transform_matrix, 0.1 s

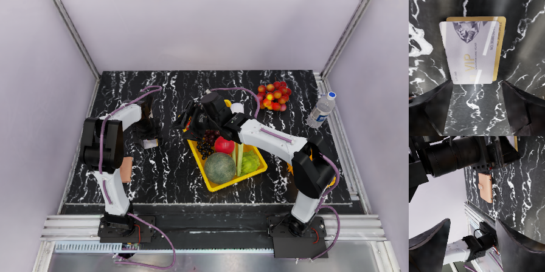R 294 116 206, 35 78 -52, -5 -53 -84, 59. L 344 258 20, 13 3 -99, 22 -98 0, 66. Camera -172 14 963, 50 1 -86, 0 -100 -1
right matrix: 0.934 -0.055 0.352 0.294 -0.325 -0.533 0.781 0.116 0.145 -0.844 -0.516 0.206; gripper: 0.059
left matrix: 0.967 0.217 0.135 0.344 0.216 -0.976 0.025 0.258 0.137 0.004 -0.991 0.020; gripper: 0.066

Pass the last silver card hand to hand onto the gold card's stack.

right matrix: 0.934 -0.056 0.353 0.294 -0.326 -0.534 0.780 0.116 0.145 -0.844 -0.517 0.206; gripper: 0.060
left matrix: 0.963 0.217 0.160 0.348 0.217 -0.976 0.019 0.258 0.160 0.017 -0.987 0.054; gripper: 0.071
